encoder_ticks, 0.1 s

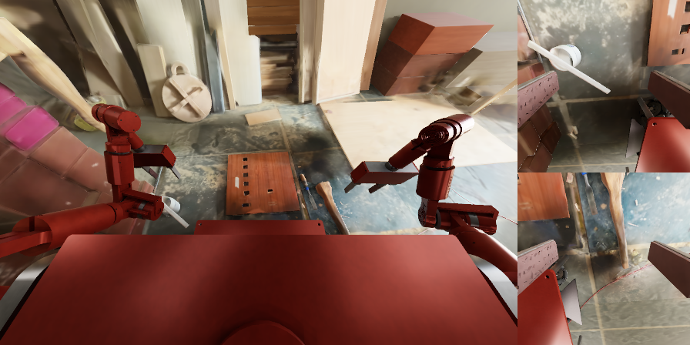R joints 140 -59 -101 -101 50 141 26, 372 -410 385, 0 1 -100, -1 -100 -1, 94. L joints -122 -88 104 -111 -15 142 -22, 442 406 387, -2 0 -100, 0 -100 0, 94. Torso joints 160. Base. Camera 115 2 928, 53 0 -85, 0 -100 0
3646,1382,900,901,2618,3658,2339,94,659,1050,3230,790,1876,3661,1794,94,160,0,0,2048

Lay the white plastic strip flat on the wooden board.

3646,1382,900,901,2618,3658,2339,94,659,1050,3231,790,1876,3661,1794,94,160,8,-5,2051
